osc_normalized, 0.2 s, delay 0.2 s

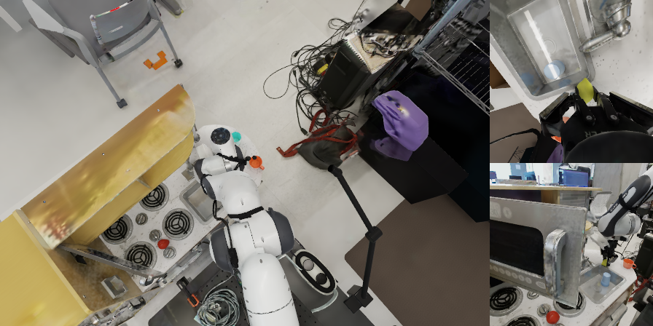R 638 -294 84, 0 0 -100, 95 -30 0, 35. Camera 284 -105 1478, 21 -17 -96, -64 -77 0

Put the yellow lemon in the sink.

[-0.004, 0.002, 0.188, 0.000, 0.000, 0.000, 1.00]
